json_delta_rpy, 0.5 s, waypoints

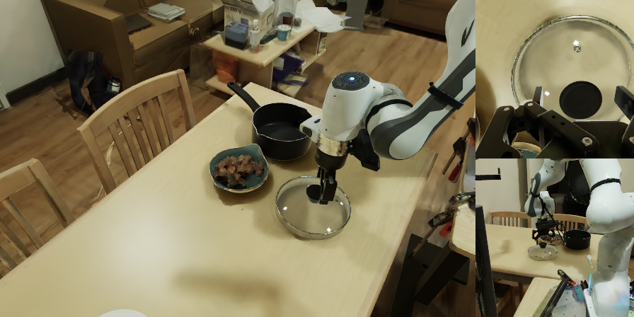R 470 363 83, 0 -3 -100, -42 91 -2, 88. Camera 359 1027 800, 35 -63 -69, -86 -50 2

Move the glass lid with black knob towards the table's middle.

{"arm": {"position": {"x": 10.4, "y": 9.1, "z": -11.7}, "rotation": {"roll": 1.5, "pitch": -0.2, "yaw": -0.1}, "grip": 0.54}}
